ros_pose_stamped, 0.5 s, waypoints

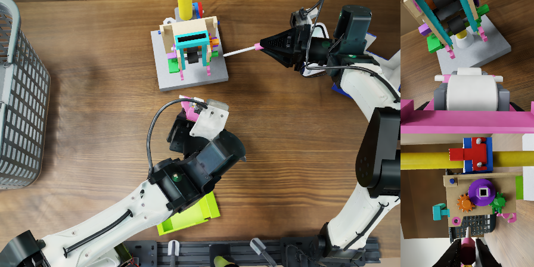R 461 -117 214, 22 97 -10, -3 -9 -100, 13. L 295 48 197, 86 1 -52, -19 -92 -33, 61. Camera 44 41 903, 29 0 -96, -2 -100 0
right_pose: {position: {x: 0.4610, y: -0.1165, z: 0.2143}, orientation: {x: -0.736, y: 0.082, z: -0.072, w: 0.668}}
right_gripper: {position: 0.0130}
left_pose: {position: {x: 0.2945, y: 0.0475, z: 0.1971}, orientation: {x: -0.855, y: 0.167, z: -0.481, w: 0.101}}
left_gripper: {position: 0.0609}

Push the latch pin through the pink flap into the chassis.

right_pose: {position: {x: 0.4612, y: -0.1165, z: 0.2145}, orientation: {x: -0.736, y: 0.081, z: -0.073, w: 0.668}}
right_gripper: {position: 0.0000}
left_pose: {position: {x: 0.3417, y: 0.0371, z: 0.2028}, orientation: {x: -0.856, y: -0.043, z: -0.514, w: 0.040}}
left_gripper: {position: 0.0510}
